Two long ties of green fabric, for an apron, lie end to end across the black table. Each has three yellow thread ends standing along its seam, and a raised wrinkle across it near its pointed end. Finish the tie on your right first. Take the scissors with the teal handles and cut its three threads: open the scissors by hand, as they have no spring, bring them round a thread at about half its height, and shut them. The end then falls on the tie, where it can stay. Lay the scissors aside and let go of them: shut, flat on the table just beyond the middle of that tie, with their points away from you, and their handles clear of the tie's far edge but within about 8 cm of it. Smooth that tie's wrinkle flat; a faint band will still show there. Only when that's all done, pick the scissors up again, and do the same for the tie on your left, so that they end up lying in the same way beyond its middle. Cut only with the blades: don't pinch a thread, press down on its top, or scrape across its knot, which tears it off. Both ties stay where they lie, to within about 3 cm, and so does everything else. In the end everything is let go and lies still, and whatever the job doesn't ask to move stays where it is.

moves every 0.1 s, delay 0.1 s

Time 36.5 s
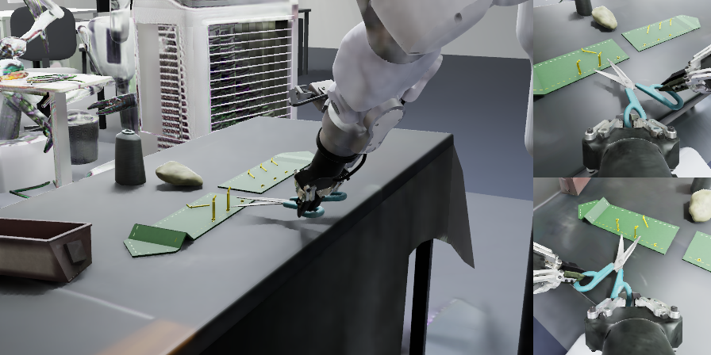C517 R523602556448584486488509599011e610513638 L515603533475580554584490553013e536507409

R478500505497505501490 L477496511497497501490
R482499503499505500490 L482497510499496501490
R491500497501509500490 L494498508500491501490
R498499491501514500490 L503498507499486501490
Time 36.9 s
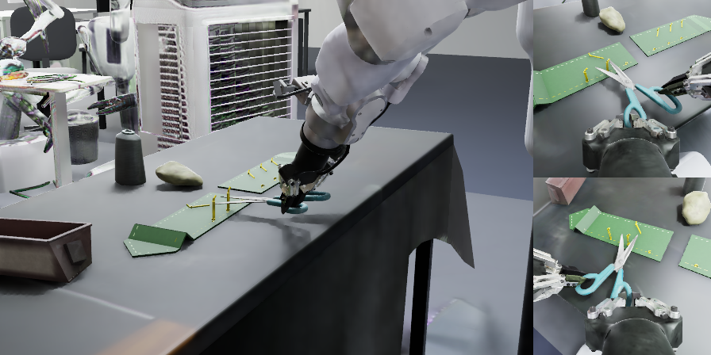C517 R516602558446584488496511599011e608515636 L508603537471582550581493558013e532510414

R504501488501515500490e486523484 L510500506499485500490
R503501488500514500490e486524482 L510500507499486500490
R504502490499508499490 L508500503499492500490
R504501494 L506499501
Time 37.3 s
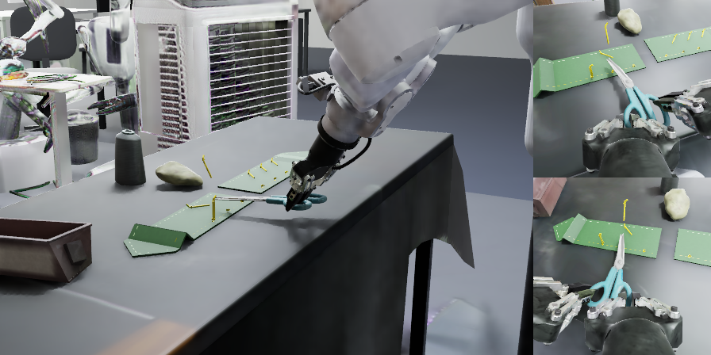C517 R516602555445584501515509598011e603521631 L510603539462582542568494573013e528515420

R515499489499496500490 L515499490501502500490
R527500482499493500490 L526499481501505500490
R522502478499487500490 L518501470500510499490
R508502478499483500490 L502501467501513499490
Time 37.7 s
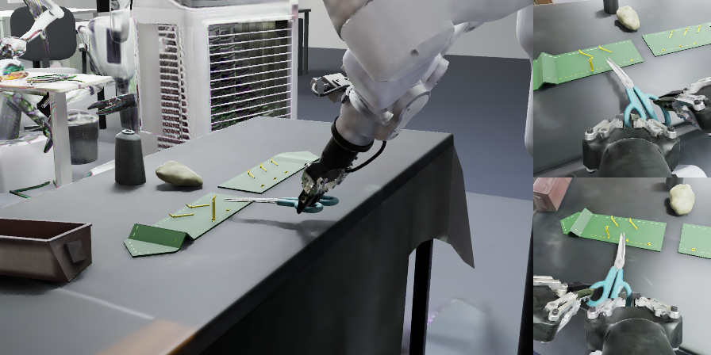C517 R521602550445584497509510599011e603522631 L516602534463582544571494570013e532513415

R491500484499483500490 L485499470501512499490
R483499489498485500490e498495501 L477499475501512499490
R486498496499492501490e500499500 L483498487500507500490
R494498499 L493499495
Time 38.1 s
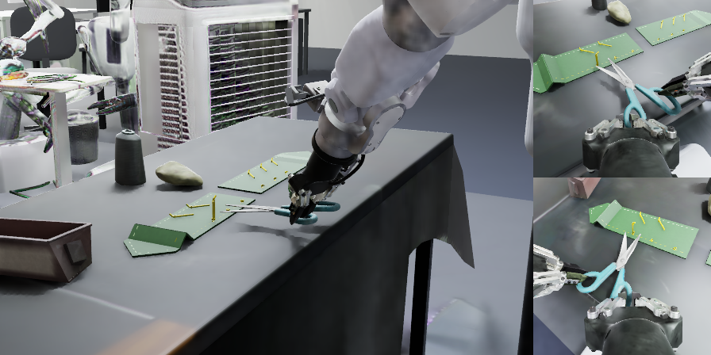C517 R519603544448584484488511599011e603519632 L511603523472581551582492557013e541502404

hold
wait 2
R488499503500498499490 L490501501500497499490
R477499506501496498490 L480501504501495498490
R474497506501500499490 L477499507501495499490
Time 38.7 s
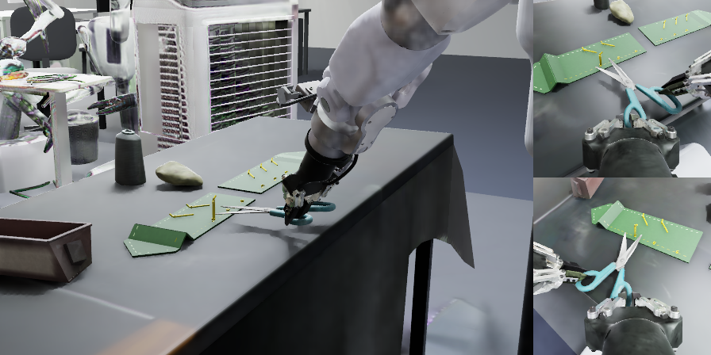C517 R516603545449584482485512598011e603519632 L509603523473582551581491558013e541502404

R479498504501504500490 L482499507500495500490
R490499498501509500490 L494500506499491501490
R497499493501514500490e486509486 L504500506499486501490
R503500488501515499490 L511501505499485500490
